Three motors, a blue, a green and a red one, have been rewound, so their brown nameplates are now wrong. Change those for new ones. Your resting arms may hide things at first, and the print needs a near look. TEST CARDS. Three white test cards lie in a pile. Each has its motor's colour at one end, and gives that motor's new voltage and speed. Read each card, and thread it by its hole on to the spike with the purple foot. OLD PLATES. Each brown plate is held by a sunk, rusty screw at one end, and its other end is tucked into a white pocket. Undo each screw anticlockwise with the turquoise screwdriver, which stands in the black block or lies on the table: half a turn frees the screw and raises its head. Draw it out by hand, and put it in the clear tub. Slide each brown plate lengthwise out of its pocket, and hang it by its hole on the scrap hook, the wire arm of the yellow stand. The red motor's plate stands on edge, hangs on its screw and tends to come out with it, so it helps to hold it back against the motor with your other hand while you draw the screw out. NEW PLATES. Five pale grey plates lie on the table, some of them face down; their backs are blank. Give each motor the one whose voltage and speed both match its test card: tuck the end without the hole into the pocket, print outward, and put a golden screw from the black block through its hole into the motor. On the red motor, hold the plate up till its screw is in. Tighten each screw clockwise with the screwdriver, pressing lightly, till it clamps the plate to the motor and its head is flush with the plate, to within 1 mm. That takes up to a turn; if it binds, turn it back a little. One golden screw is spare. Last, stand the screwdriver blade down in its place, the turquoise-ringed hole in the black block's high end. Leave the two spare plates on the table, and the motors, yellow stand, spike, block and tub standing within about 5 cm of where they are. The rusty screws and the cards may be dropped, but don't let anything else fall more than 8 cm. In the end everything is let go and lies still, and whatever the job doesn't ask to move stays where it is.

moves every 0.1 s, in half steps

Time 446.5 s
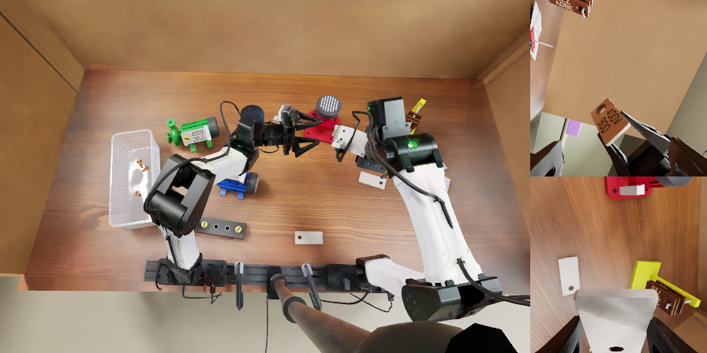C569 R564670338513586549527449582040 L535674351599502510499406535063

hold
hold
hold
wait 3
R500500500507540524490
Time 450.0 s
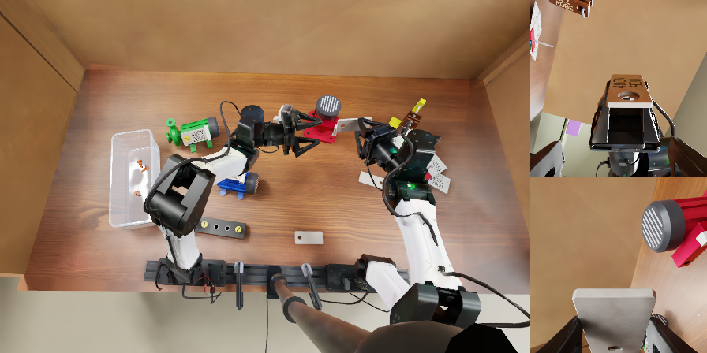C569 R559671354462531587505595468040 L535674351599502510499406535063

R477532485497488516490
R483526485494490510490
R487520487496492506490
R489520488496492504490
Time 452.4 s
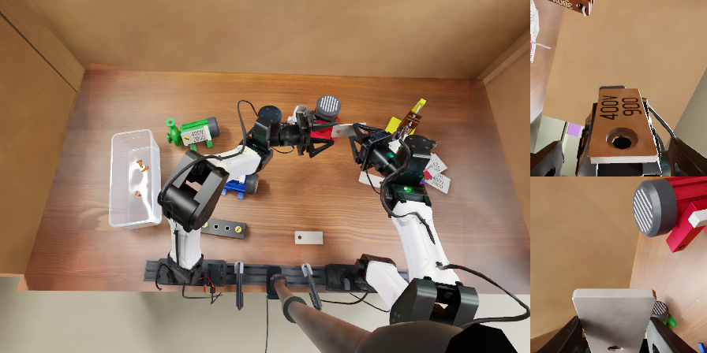C569 R557675352456531584501594466040 L546676351600503509500406535063

L526490507
L524490507
L518490507
L512490507
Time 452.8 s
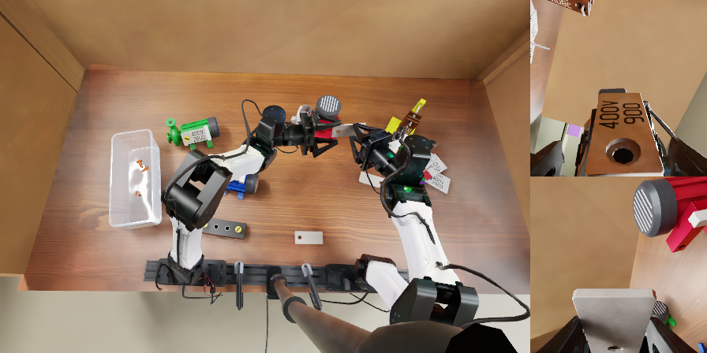C569 R557675352456531584501594466040 L548676351600503509500406535063

L510490506
L510490506
L506492504
L504496502
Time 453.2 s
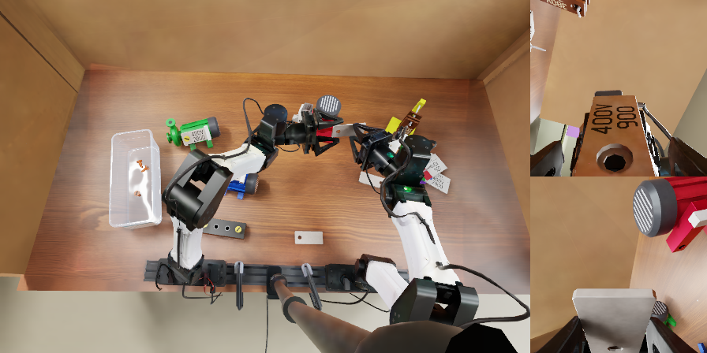C569 R557675352456531584501594466040 L549674352600502509499406534063

hold
hold
hold
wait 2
L500500500500500500493
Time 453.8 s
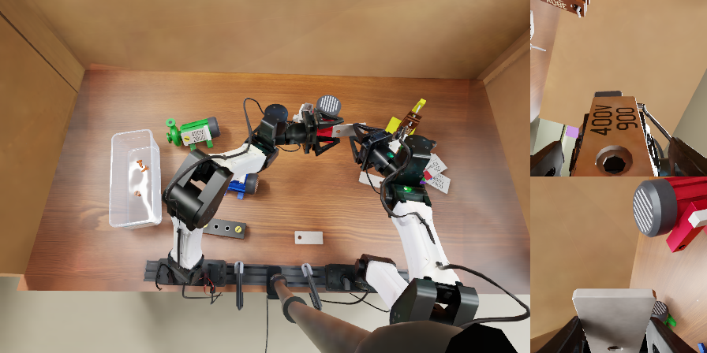C569 R557675352456531584501594466040 L549674352600502510499406534062

L500500500500500500493
L500500500500500500486
L500500500500500500486
L500500500500500500486
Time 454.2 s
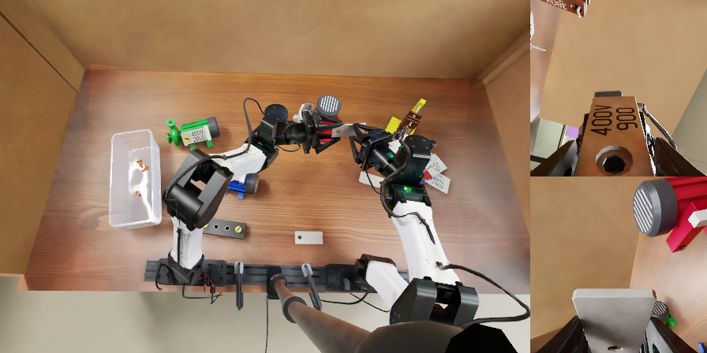C569 R557675352456531584501594466040 L549674352600502510499406535043

L500500500500500500486
L500500500500500500486
L500500500500500500486
L500500500500500500493
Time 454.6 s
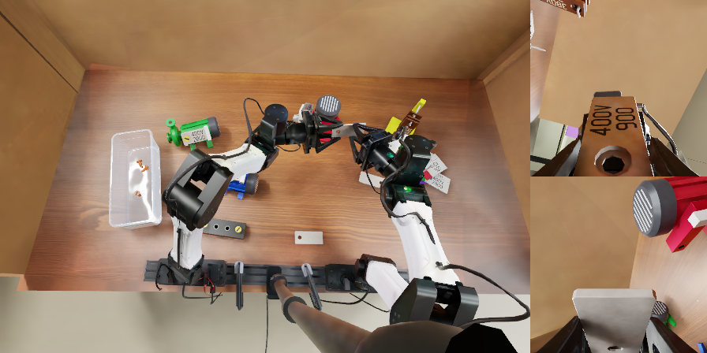C569 R557675352456531584501594466040 L549674352600502510499406534040

L500500500500500500493
L500500500500500500493
hold
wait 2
R500500500500500502535
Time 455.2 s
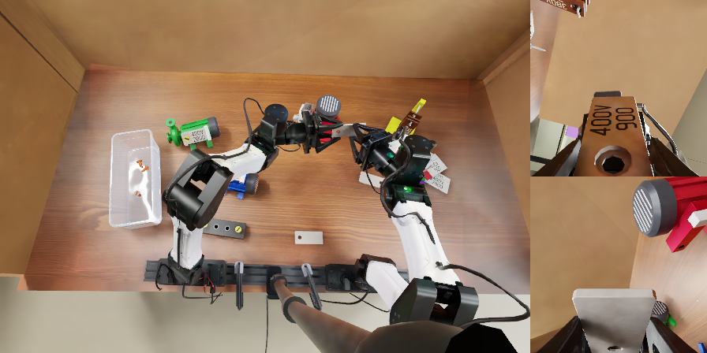C569 R557675352456531584501594466046 L549674352600503510499406535040

R500500500500500502535
R500500500500500500520
hold
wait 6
L500498500548502506490
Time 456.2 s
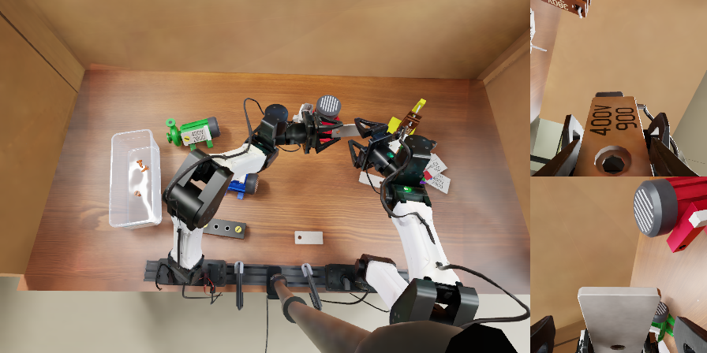C569 R557674352456531584501594466073 L549675352599503510500406533040

L500498500593502510490
L498496500633502512490
L498494500653502513490
L498496500663502514490
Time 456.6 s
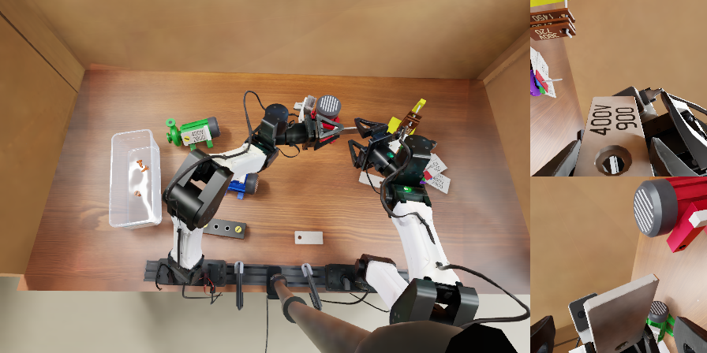C569 R557674352456531584501594466073 L550675352599503510506403478040

L498496500667502516490
L498494500671502516490
L498494500671502516490
L498494498671502516490
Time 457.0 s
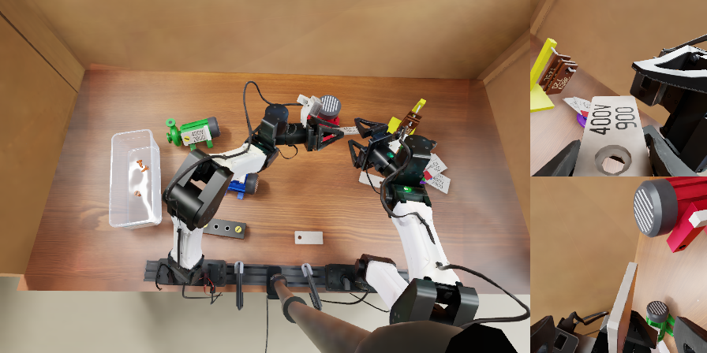C569 R557674352456531584501594466073 L549675353599503510510448415040

L500494498671504516490
L498494498671504516490
L498492498671504516490
L498492498671504516490
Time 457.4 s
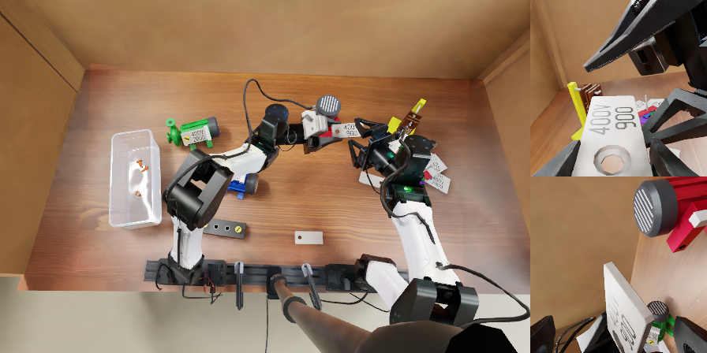C569 R557674352456531584501594466073 L550675353599504510509527404040

L500492498671504516490
L498492498671504514490
L498492496671504514490
L498492496625502510490
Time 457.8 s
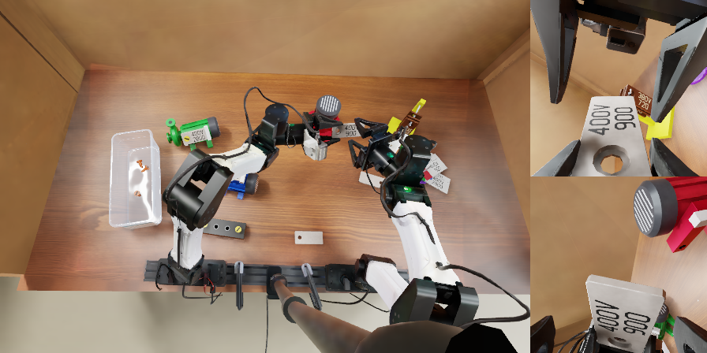C569 R557674352456531584501594466073 L550675353599503510502587451040

L498494496578502506490
L498494496540502502490
L500494496522502501490
L498494496512500499490
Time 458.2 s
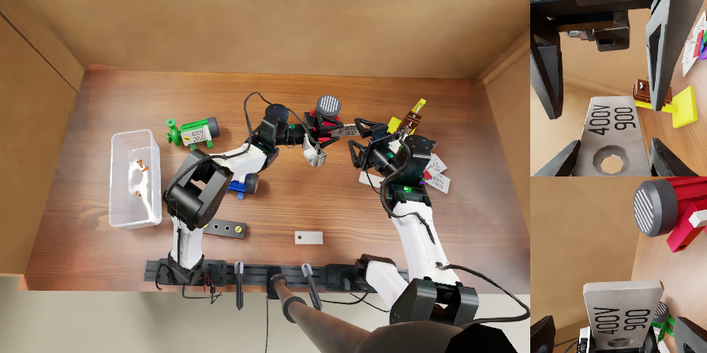C569 R557674352456531584501594466073 L550675353599503510499596473040

L498494496508500500490
L498494496
L498496496
L498496496
